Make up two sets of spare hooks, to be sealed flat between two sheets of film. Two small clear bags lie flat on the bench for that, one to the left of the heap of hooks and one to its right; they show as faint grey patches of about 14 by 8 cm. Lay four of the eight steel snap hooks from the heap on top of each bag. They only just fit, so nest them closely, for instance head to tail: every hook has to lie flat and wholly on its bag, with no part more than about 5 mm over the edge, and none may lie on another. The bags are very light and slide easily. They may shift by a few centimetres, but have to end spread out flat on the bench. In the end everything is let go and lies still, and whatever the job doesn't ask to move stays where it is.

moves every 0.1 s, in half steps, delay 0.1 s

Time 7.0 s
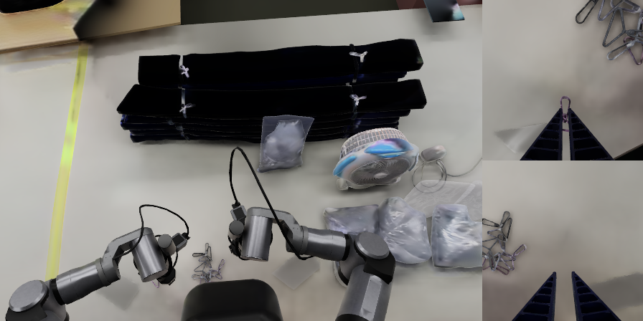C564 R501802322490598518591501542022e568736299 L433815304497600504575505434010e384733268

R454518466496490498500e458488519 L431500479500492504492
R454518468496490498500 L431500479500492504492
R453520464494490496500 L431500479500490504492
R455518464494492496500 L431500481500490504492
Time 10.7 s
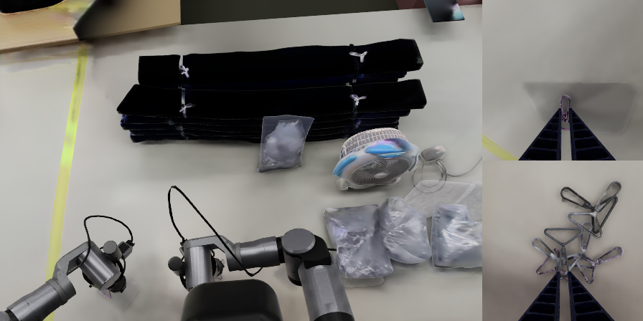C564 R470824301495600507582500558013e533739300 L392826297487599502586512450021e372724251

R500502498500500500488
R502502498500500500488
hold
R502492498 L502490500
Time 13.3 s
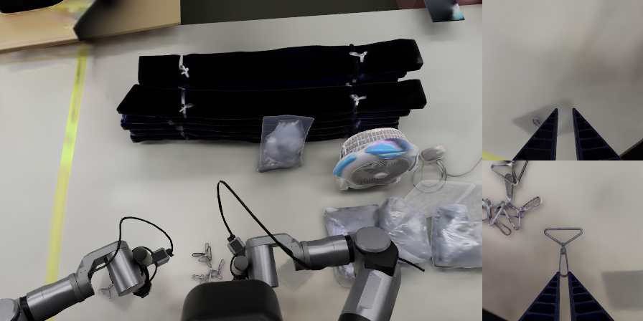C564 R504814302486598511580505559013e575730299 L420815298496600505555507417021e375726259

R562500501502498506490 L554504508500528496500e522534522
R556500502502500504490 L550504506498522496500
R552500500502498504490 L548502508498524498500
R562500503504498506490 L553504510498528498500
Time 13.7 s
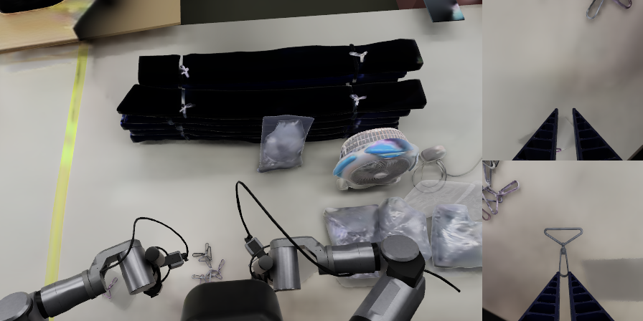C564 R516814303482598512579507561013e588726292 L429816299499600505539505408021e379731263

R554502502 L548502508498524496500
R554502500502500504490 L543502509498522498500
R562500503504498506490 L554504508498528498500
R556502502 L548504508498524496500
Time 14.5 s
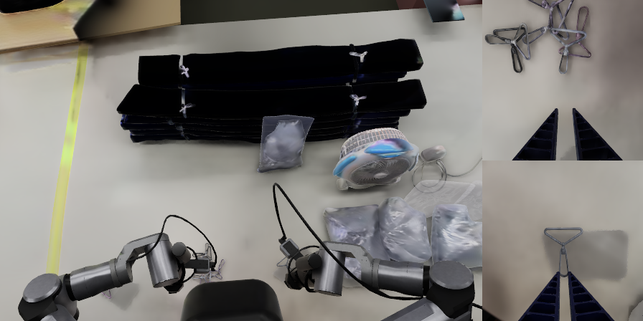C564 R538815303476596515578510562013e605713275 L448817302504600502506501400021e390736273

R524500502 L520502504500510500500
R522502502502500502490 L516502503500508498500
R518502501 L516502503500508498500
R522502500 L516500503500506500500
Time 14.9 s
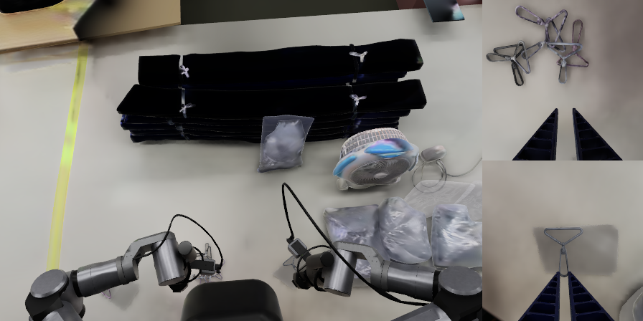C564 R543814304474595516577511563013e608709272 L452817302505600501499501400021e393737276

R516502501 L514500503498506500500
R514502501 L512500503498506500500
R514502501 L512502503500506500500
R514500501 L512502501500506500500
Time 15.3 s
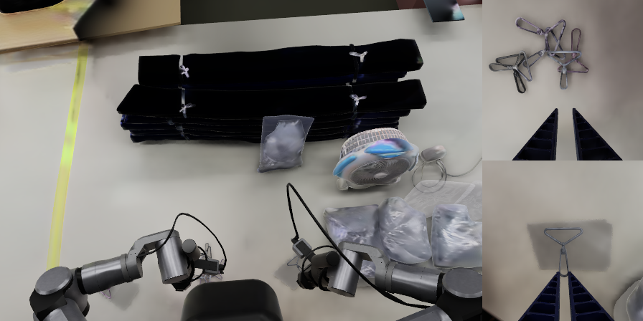C564 R546815304474595516577511563013e609707270 L454817303505600500495500400021e395738277

R512502501500500502490 L510502503
R508502501 L506500502
R506502500
hold
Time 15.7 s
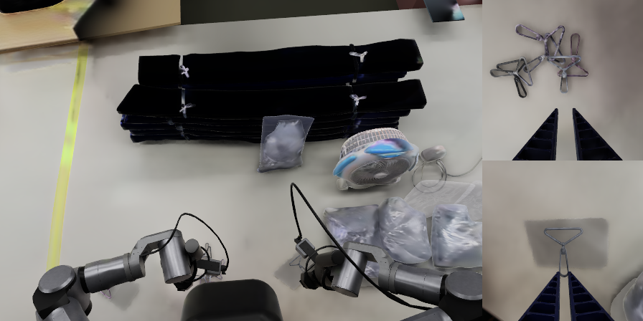C564 R547815304472595516577512563013e609706270 L456817303505600500493500400021e396739278

hold
R501516512 L512516501500502498500
R498528520 L520528500
R498530520 L520532496
R499524518 L516526497
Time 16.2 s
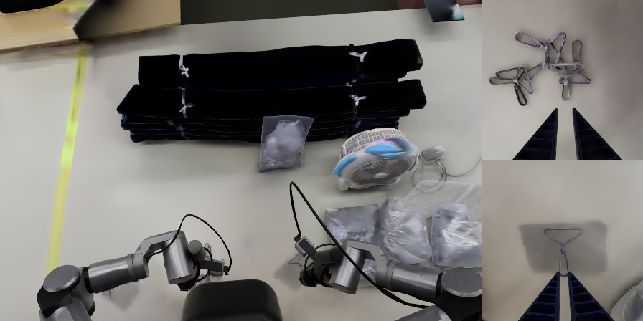C564 R547818306473595516577512563013e608709271 L458820303506600500492500400021e398740278

R499520510 L506522498
R500518504 L502518498
R500516500 L500516498
R500514500 L502516498
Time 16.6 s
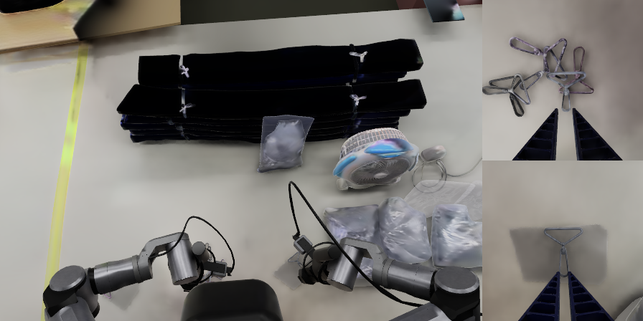C564 R547822308473595516577512563013e607712272 L459824303506600500492500400021e400742278

R500512500 L500514498
R500512500 L500514498
R500512500 L500514498
R500510500 L500510498
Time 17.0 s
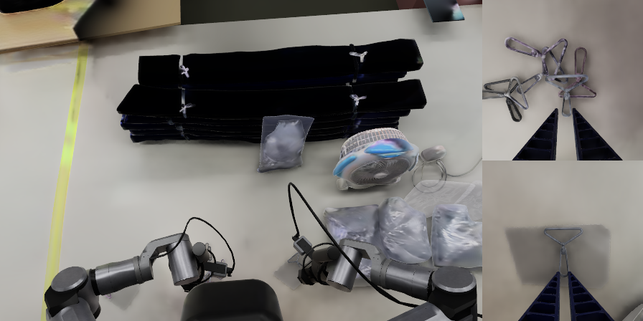C564 R547825308473595516577512563013e607714273 L459827303506600500492500400021e400743278

R500504500 L502504498
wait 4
R500500500
R500502500500498500490 L500500498
R500502500500498500514 L500500498500502500480
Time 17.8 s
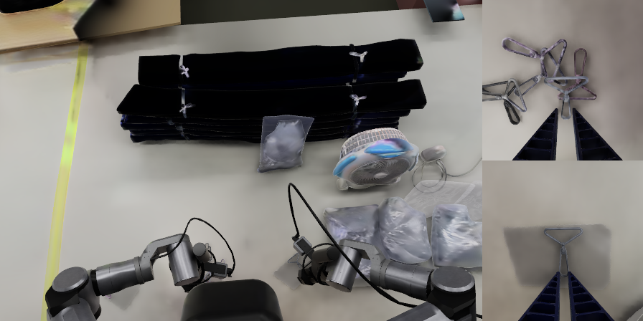C564 R547826308473595516577512563013e607715273 L460828303506600500492500400021e400744278

R500500500500500500509 L500500500500502500480
R500500500500500500506 L500498500500500500491
L500498500500500500491
L500500500500500500491
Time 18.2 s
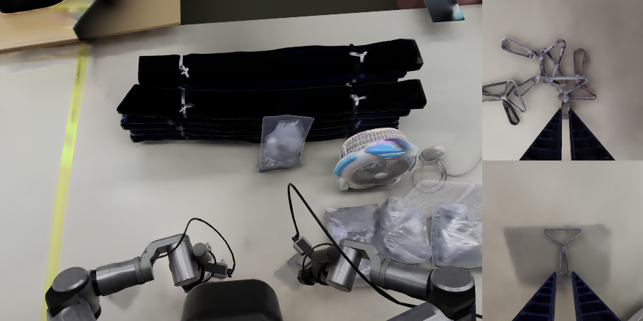C564 R547826308473595515577512563022e607715273 L460828303506600500492500400011e400744278

hold
R500490500 L500490500
R500480500 L500480500
R498466498 L496464504
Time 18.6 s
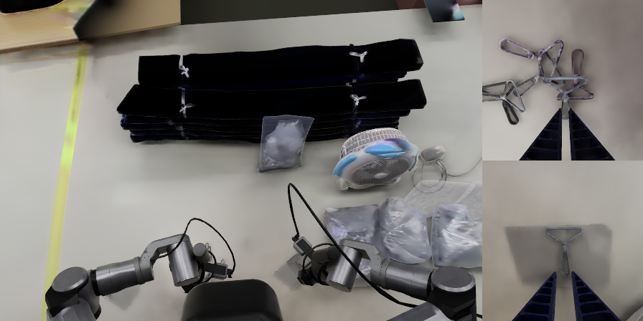C564 R547825308473595515577512563022e607714273 L460827302506600499492500400011e400743278

R496456496 L492456503
R491450487 L484456503
R487448481 L476458500
R491468487 L482476501
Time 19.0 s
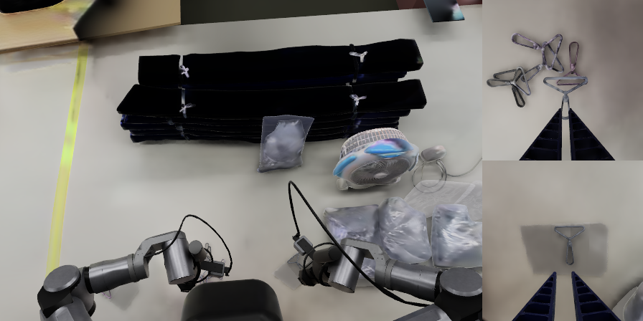C564 R546816306473595515577512563022e608708271 L457818302506600499492499400011e397740278

R496490498 L496492502
hold
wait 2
R484500501498508498500 L484500499500492500491
R468500502496516496500 L468500496500484502491
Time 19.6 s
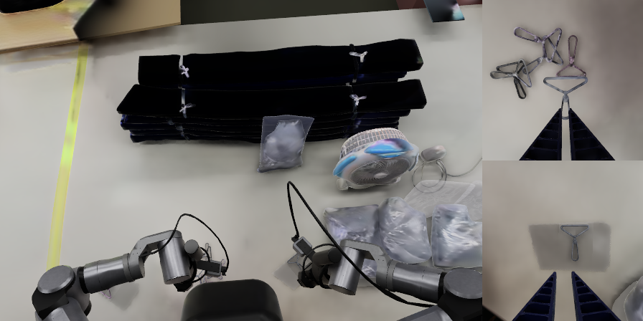C564 R545814305473595515578512562022e608707271 L456816302506600500493500400011e395738277

R444500504496524494500 L453500490500474502491
R433500505495530492500 L445500488502470502491
R424498502494530496500 L441500487502468504491
R429500507494530496500 L443500486500468504491
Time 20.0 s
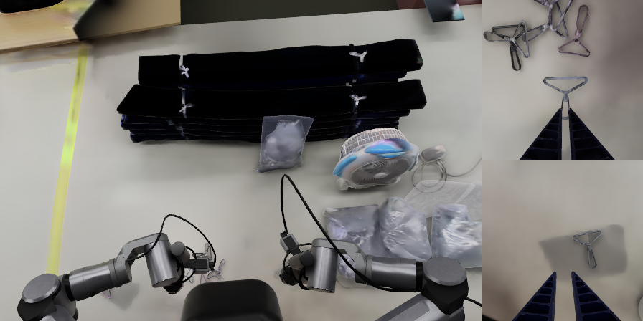C564 R534814305482597516589509544022e601718280 L445816301504600501512501401011e388736272

R431502507492530493500 L441500487500468502491
R431502507492532493500 L441500487500468502491
R429502507492532495500e425558538 L441500487498468504491
R431502505490532495500e423552532 L443500488498468504491
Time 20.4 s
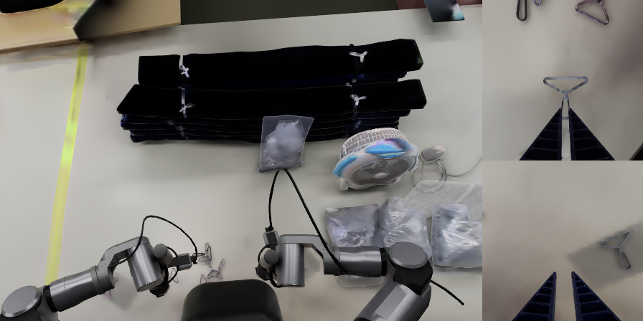C564 R519814306490599514597507521022e588729290 L433816298501600502536501407011e381732265

R431502505490534495500 L441502487500468502491
R433502507490532495500 L441502487500468502491e475486458
R433502507490532497500 L441500485498468504491e479486462
R433502507490534497500 L439500485498468504491
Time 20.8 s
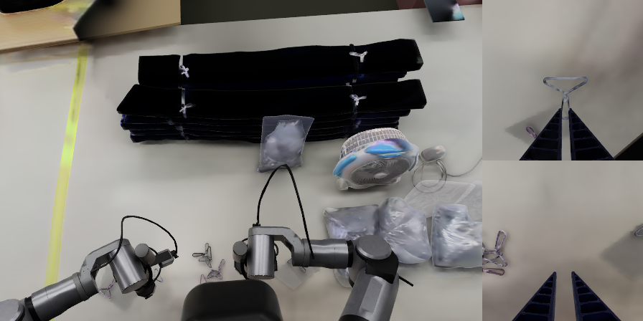C564 R503815306496600507600504493022e569738297 L420816295498600501559501419011e375727257

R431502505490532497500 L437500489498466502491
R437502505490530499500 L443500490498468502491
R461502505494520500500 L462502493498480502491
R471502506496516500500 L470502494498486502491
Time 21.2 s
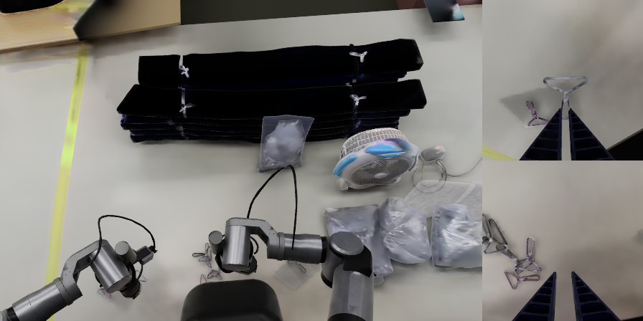C564 R491815307498600501596503473022e556741299 L409816293497600499574501433011e372723251

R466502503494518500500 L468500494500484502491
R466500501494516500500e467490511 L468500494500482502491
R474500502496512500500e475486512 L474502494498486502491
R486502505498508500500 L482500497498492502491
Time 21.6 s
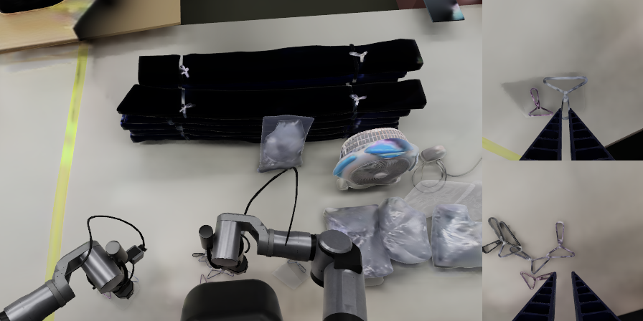C564 R485815307498600498593502464022e551741300 L404816292496600498580502440011e371721249

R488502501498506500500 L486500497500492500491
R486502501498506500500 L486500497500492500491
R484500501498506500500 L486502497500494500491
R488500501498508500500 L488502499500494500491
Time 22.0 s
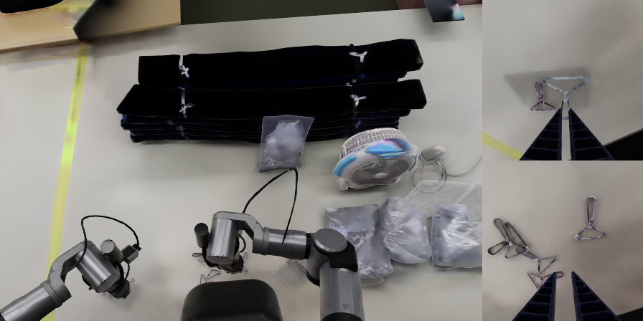C564 R482816307498600497591501459022e548740301 L401816292496600497583502444011e370720248

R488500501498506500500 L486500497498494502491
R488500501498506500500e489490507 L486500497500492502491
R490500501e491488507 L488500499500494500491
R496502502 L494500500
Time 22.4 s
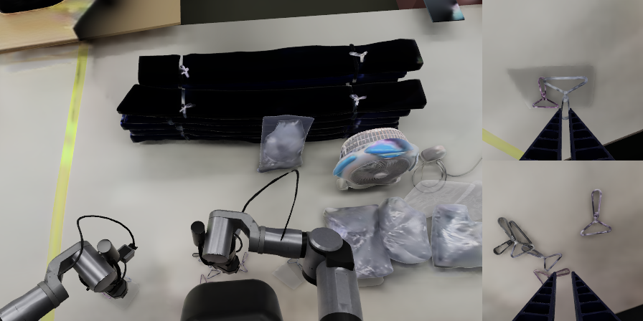C564 R480816307497600496589500455022e546740301 L399816291496600497585502448011e370719248

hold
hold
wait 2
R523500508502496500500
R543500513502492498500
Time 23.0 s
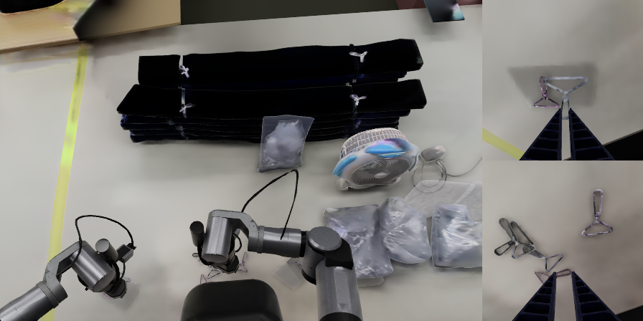C564 R480816308498600496590500456022e546739302 L399816291496600497586502448011e370718248

R547502514502492498500
R526500504
R522500504502496498500
R524500506
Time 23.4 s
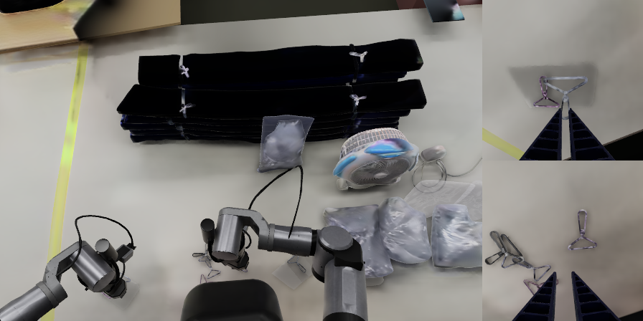C564 R488815310499600498592500460022e552738302 L399816291496600497586502448011e370718248

R526502506502496498500
R520502504
R516502503500496500500
R514500503
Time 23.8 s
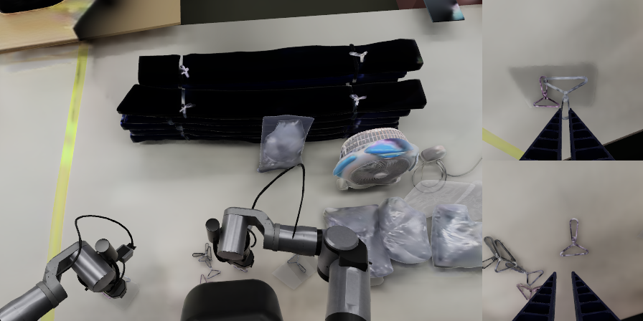C564 R491816311500600499592500462022e555737302 L399816291496600497586502448011e370718248

R514500501502498500500
R512500503
R512502503500496500500
R508502501
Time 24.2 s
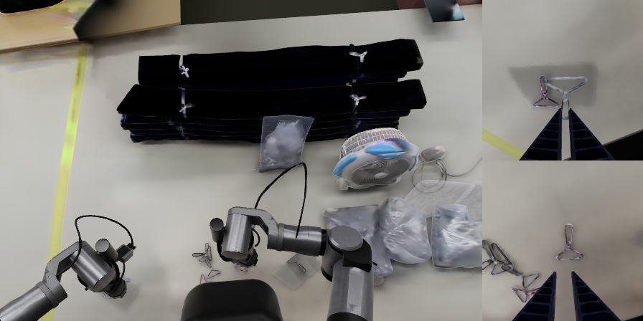C564 R494816312499600500593500464022e557737302 L399816291496600497586502448011e370718248

R504500498
hold
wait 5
R515520519 L494516500
R527540538 L488534499
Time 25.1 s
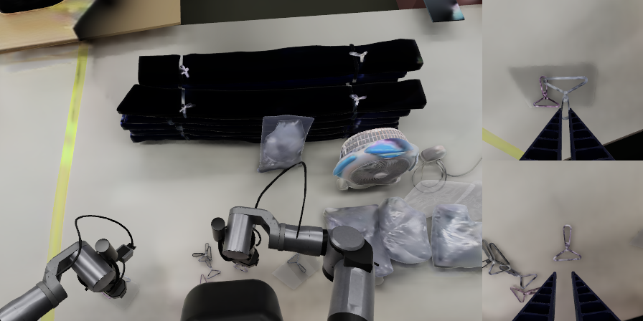C564 R495817313499600500594501465022e558737301 L398817292496600497586502448011e370719247

R533544545 L488538495
R516538523 L494536498
R506536506 L500536500
R500528498 L504528498
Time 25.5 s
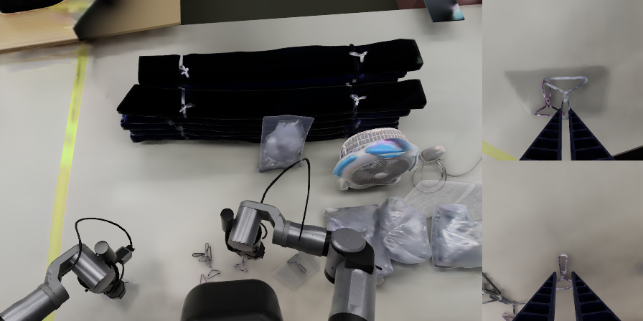C564 R499825319499600500593500464022e559739300 L396824292496600497586502448011e371722247

R500518500 L502518496
R498510502500500500479 L502510498500500500514
R498504500500500500479 L502504498500500500512
R500502500500500500491 L504502500500500500508
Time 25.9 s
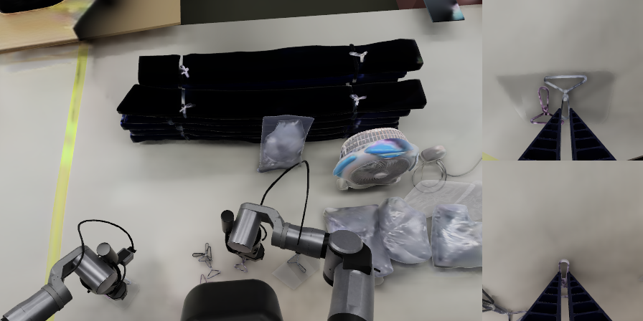C564 R499827319500600499593500464010e558740300 L396827291496600497586502449021e371725247

R500502500500500500491
R500502500500500500491
hold
R500492500 L502490500
R500480500 L502480500
R502464500 L502464504
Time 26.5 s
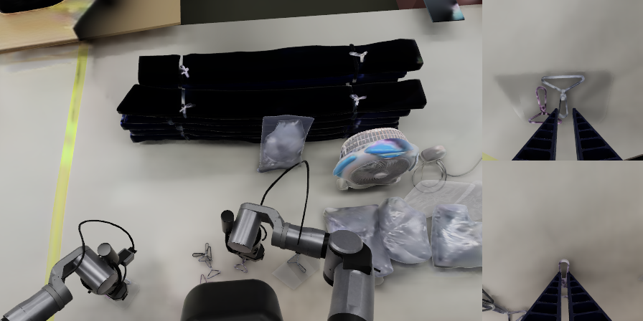C564 R499827318500600499593500464010e559739300 L397826291496600496586502449021e371724247

R504454504 L506456504
R514454501 L515450509
R522456498 L523448510
R514472499 L517468509
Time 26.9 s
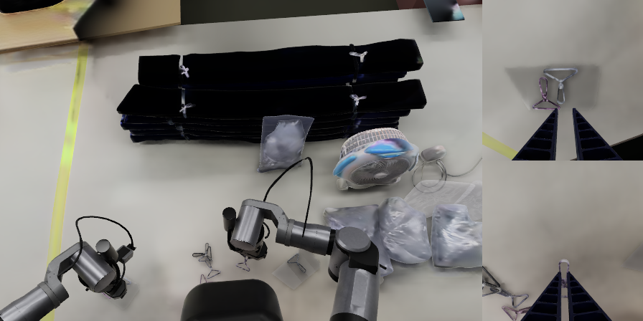C564 R502819318500600499593500464010e562736301 L399817291496600496586502449021e370720248

R502488502 L506490504
R498496502e500508496
R500496502e500508496
hold
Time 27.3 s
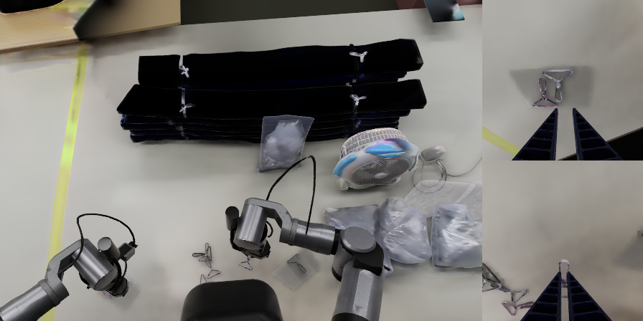C564 R503816318500600499593500464010e564736301 L400814292496600497586502449021e370719248

hold
hold
hold
R510498497502492500491 L517500509500496500500
R521500492500482500491 L537500517500492500500
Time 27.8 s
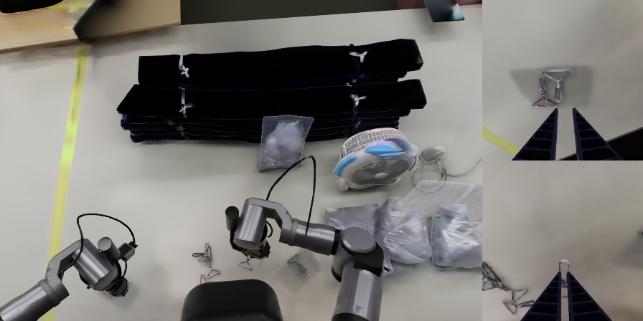C564 R503816318499600500594501466010e565736300 L401814293495600496587502450021e371720250

R533500487500476498491 L558502523500490498500
R537500483500472498491 L564502527500486500500
R525502488500480500491 L547502520500490498500
R525502488500480500491 L547502520500492498500
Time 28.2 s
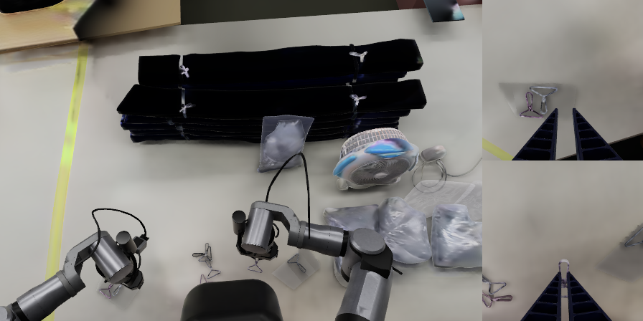C564 R510816316500600500599500483010e570734299 L412814297496600496590502457021e375727257

R533500485500472500491 L558502525500486500500
R527500486498480498491 L550500522500492498500
R525500486498480498491 L545500520500492500500
R533500485500472500491 L558502523500486500500
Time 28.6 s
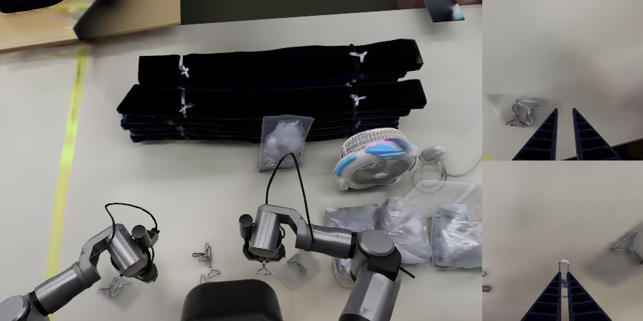C564 R515816313501600500600499498010e574733298 L421814301497600496593502464021e380732262

R527500488500480500491 L551502520500492498500
R525500488500480498491 L545502520500490498500
R533500487500474500491 L558502525498486500500
R527500488500480500491 L549502520498492500500e531502539
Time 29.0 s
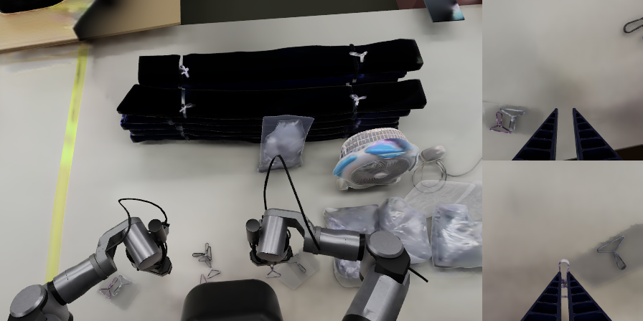C564 R521815311501600501599499517010e579730297 L432815305497600495596501473021e386737269

R527500486500480498491 L547502520500492500500e529496536
R531500484500472500491 L554502524500486500500
R527502488500480500491 L549500520500490498500
R527502488500480500491 L545502520500490500500
